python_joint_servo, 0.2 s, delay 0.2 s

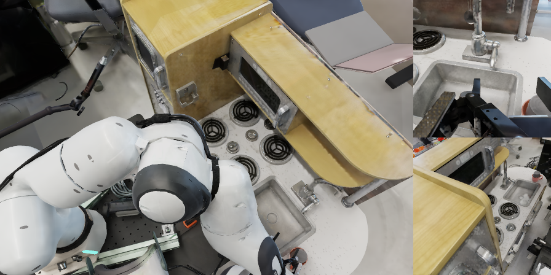R joints -13 57 -37 -118 122 97 28, 511 -324 141, 86 28 -42, 30 -95 -2, 68. Camera 231 -318 1149, 23 38 -90, 86 -51 0
arm.servo_j([-0.224, 1.002, -0.647, -2.057, 2.121, 1.690, 0.493])
arm.gripper.move(0.068)

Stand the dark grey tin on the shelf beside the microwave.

arm.servo_j([-0.318, 1.107, -0.613, -1.927, 2.173, 1.687, 0.497])
